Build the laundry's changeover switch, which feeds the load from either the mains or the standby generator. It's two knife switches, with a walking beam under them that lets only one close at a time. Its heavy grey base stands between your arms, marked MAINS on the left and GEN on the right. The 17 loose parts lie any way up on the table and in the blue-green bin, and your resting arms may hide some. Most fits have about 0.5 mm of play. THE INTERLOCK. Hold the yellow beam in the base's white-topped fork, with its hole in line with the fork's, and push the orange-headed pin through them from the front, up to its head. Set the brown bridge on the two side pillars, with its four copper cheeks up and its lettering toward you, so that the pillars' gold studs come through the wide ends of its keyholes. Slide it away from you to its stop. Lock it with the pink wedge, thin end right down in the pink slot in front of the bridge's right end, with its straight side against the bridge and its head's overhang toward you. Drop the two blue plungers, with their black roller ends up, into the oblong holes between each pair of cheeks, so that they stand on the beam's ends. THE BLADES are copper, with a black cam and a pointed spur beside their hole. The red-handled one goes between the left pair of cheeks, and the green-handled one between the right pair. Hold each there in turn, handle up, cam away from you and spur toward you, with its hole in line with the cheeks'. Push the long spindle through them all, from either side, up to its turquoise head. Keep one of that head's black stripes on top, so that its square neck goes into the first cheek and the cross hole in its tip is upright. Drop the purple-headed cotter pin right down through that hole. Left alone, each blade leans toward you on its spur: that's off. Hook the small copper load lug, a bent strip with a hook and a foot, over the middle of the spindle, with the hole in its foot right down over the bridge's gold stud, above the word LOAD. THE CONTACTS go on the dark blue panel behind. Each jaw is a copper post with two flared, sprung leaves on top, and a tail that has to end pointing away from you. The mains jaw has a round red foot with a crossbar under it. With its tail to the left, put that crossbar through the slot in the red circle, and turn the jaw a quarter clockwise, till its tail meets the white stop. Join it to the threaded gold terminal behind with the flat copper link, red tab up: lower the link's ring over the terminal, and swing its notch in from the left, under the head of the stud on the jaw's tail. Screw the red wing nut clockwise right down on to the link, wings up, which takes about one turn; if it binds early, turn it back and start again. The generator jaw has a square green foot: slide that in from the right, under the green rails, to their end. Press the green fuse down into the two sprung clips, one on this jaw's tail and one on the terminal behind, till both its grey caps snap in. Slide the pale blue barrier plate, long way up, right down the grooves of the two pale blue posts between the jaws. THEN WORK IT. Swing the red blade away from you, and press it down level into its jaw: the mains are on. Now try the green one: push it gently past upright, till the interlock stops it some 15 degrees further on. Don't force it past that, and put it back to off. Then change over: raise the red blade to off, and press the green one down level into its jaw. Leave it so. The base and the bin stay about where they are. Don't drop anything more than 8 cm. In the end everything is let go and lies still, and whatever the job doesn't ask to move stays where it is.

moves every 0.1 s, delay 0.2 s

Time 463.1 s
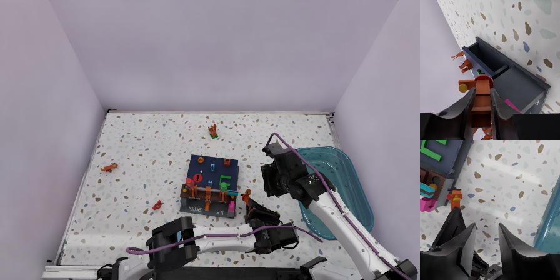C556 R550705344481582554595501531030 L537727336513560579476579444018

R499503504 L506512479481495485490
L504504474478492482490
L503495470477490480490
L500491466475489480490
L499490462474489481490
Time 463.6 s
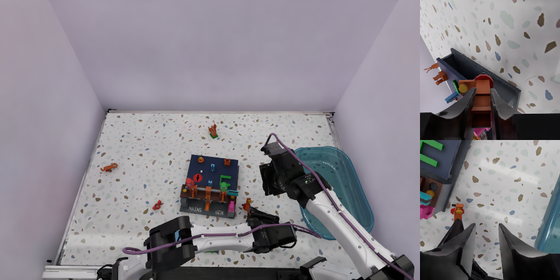C556 R550706346483581556596500529030 L538731329520573566488568428018

L487496460478495488490
L476503459483500494490
L474508466488503499490
L475510467494507502490
L476510468498510503490
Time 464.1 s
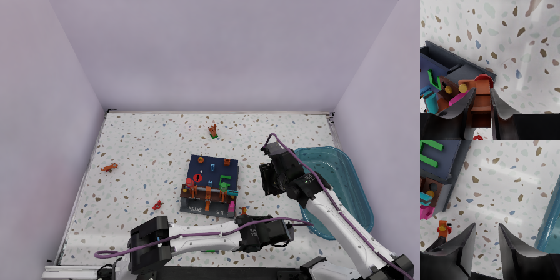C556 R550706346483581556596500529030 L531727319526582552501553415018

L470513467501513505490
L468505476503511504490
L469496487505507502490
L468490496507502502490
L479492500506501501490
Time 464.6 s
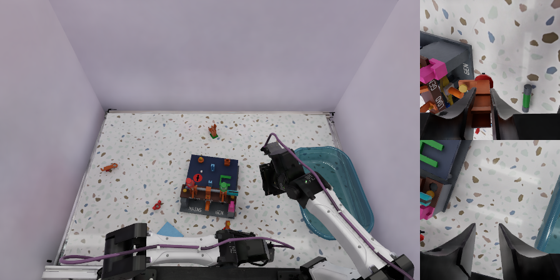C556 R550706346483581556596500529030 L516729308525584548487553416018

L482486506506496498490
L481480510506492497490
L477474514507488495490
L473468515507485493490
L469469517507482492490
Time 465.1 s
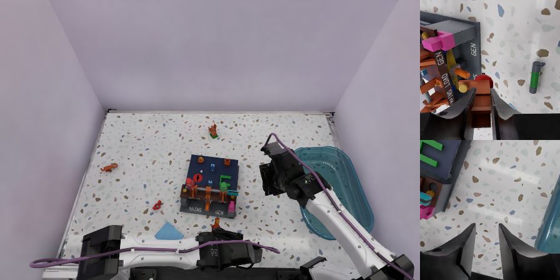C556 R550706346483582555596500529030 L508721310528579555493559420018

L469473516506482493490
L468475515506482492490
L467475514506482492490
L467477513506483492490
L466476514506483493490
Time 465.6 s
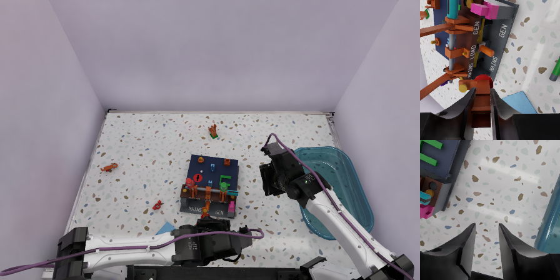C556 R550706345483582555596500529030 L498707316527570566516565425018

L466477515506483493490
L465477515507483494490
L465478520507483497490
L466479524506483500490
L468480529506483503490
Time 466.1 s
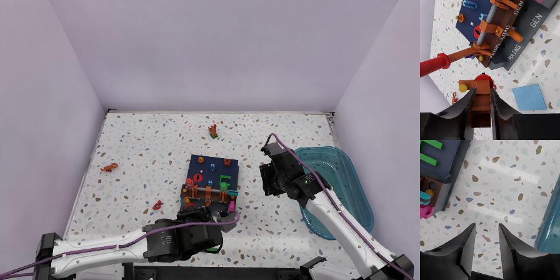C556 R550706345483582555596500529030 L485695321523561576537567435018

L479483523504487503490
L481481524504488504490
L479480527504489507490
L473479532504487509490
L480484527503490509490
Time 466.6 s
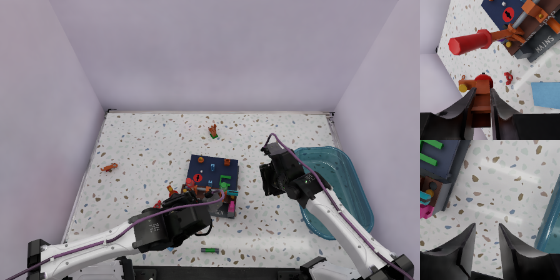C556 R550706345483582555596500529030 L473689330507558582547570446018

L482483525501490508490
L482481526499490507490
L479477529498489506490
L494471523498493500490
L512468514497499493490
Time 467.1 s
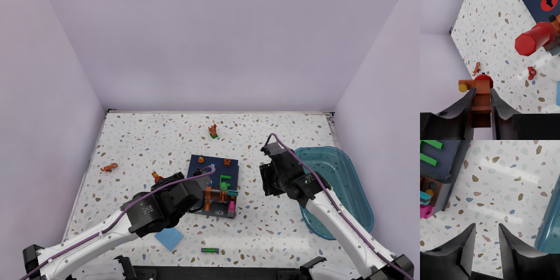C556 R550706345483582555596500529030 L462681340490555583551574457018

L526469508497504489490
L533470502496506486490
L537474497495508485490
L538478495495508485490
L542479492495509482490
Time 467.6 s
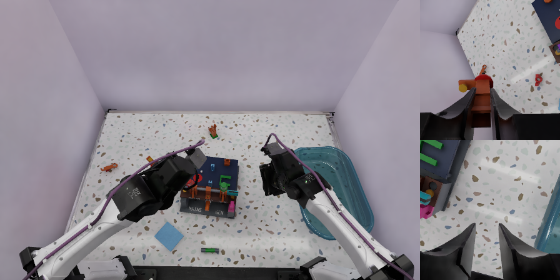C556 R550706345483582555596500529030 L465665344497554584561568458018

L544480491494508480490
L540485493494507482490
L547493496492504480490
L553502498490502478490
L559513506489500479490
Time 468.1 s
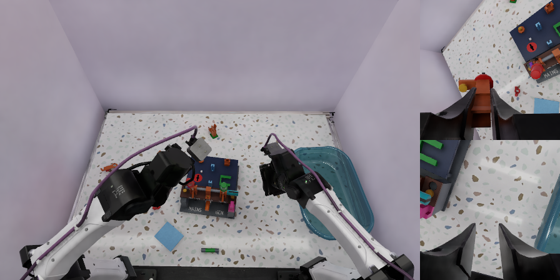C556 R550706345483582555596500529030 L474654340516554583570553452018

L560522513489498481490
L558525518491496483490
L554525527495496487490
L548524534498496492490
L543525540500497496490
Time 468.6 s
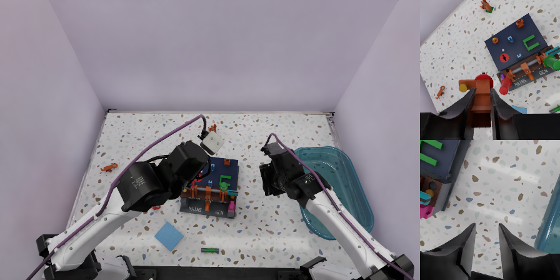C556 R550706345483582555596500529030 L489660343522559577579536450018

L535521535500497497490
L531525535500498498490
L528527535499499499490
L527533539499499499490
L526532533
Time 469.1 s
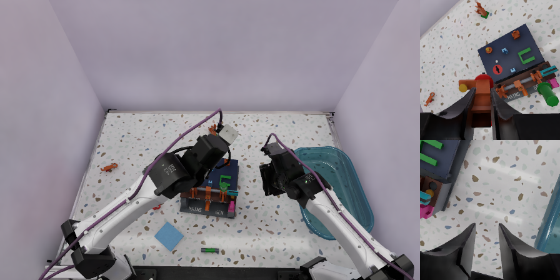C556 R550706345483582555596500529030 L496667353519560578581535454018

L524541526495499499490
L521544521492498497490
L519551521489497495490
L517546518490497495490
L515550514488495493490
